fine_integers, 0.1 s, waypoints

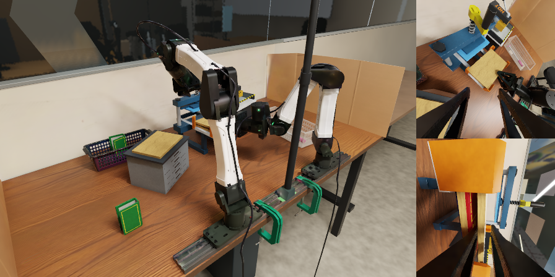R 359 -36 173, 98 17 -13, 13 3 99, 20. L 394 102 322, 28 -65 -71, -66 -67 35, 50. Camera -414 679 646, 69 -55 -47, -62 -78 -1
35901,-3600,17315,12065,14384,12602,2035,39443,10178,32192,23476,-7831,6859,4973

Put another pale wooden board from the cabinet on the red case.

34738,-4195,16779,12185,14347,12539,1875,39417,11466,31890,23982,-7128,7167,5022
